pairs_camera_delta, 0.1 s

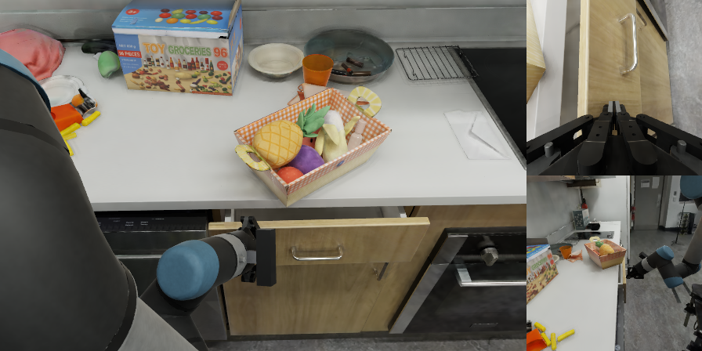R -4 140 809, 36 3 93, 2 100 -4, 1. Camera 822, 0 -67 -74

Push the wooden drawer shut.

position x=-1 y=-12 z=+11 rotation rx=+0.1 ry=+0.0 rz=-0.3 grip=-1
